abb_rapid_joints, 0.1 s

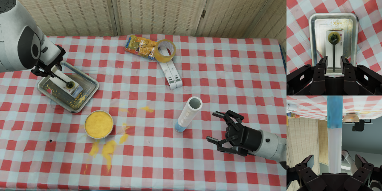R joints -44 28 6 -138 71 87 -30, 418 -261 146, 33 94 1, -94 33 0, 85. L joints 2 22 5 -109 -2 131 86, 622 327 156, 0 1 -100, -84 54 0, 28. Camera 236 -36 864, 38 2 -93, 2 -100 -1
T_ROB_R: MoveAbsJ [-43.8,28.0,5.9,-137.6,70.6,87.3,-30.4], vmax, fine, tool0;
T_ROB_R: g_MoveTo 84.9;
T_ROB_L: MoveAbsJ [1.7,22.0,5.4,-109.1,-2.1,131.3,85.6], vmax, fine, tool0;
T_ROB_L: g_MoveTo 27.6;

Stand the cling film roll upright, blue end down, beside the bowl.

Stop;
